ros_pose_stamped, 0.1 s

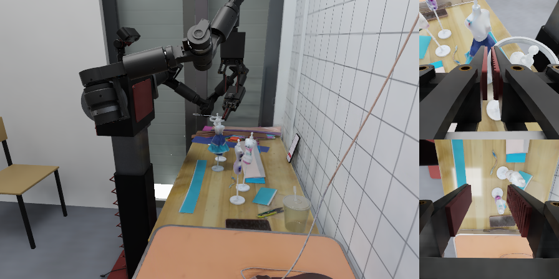R 423 -98 453, 0 -1 -100, 100 0 0, 43. L 387 183 255, -29 -77 -57, -93 36 -1, 4. Camera 448 -1217 640, -9 93 -34, 99 10 0
right_pose: {position: {x: 0.4234, y: -0.0984, z: 0.4532}, orientation: {x: 0.708, y: 0.706, z: -0.004, w: 0.001}}
right_gripper: {position: 0.0430}
left_pose: {position: {x: 0.3869, y: 0.1832, z: 0.2550}, orientation: {x: 0.501, y: -0.732, z: 0.264, w: 0.378}}
left_gripper: {position: 0.0042}

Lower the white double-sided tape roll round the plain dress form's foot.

right_gripper: {position: 0.0449}
left_pose: {position: {x: 0.3869, y: 0.1831, z: 0.2444}, orientation: {x: 0.503, y: -0.730, z: 0.263, w: 0.380}}
left_gripper: {position: 0.0000}
